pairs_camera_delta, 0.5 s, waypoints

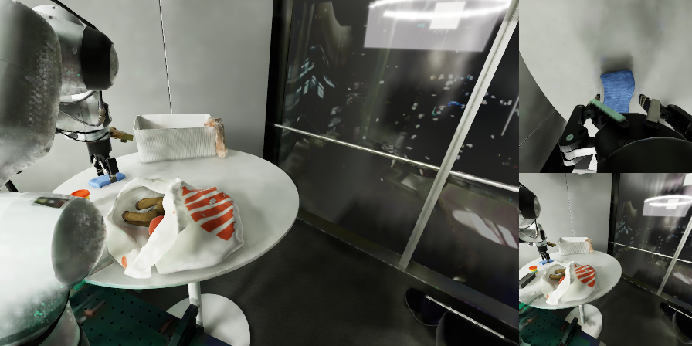R -594 23 939, -6 90 43, 84 29 -47, 88. Camera 488, 6 -89 -44

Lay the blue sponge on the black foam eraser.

position x=-2 y=+1 z=+4 rotation rx=+0.3 ry=+0.3 rz=+0.2
